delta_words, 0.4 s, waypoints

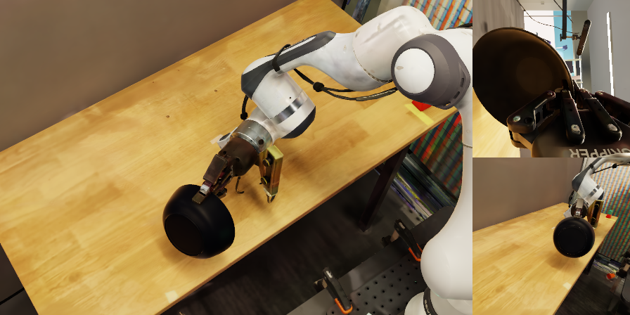R -71 988 561, -56 -8 -83, 2 -100 8, 5. Camera 1181, 0 83 56, 100 0 0

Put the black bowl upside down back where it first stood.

R left 16 down 23 near 8 tipnear 8 ccw 1 tipleft 7 close 5
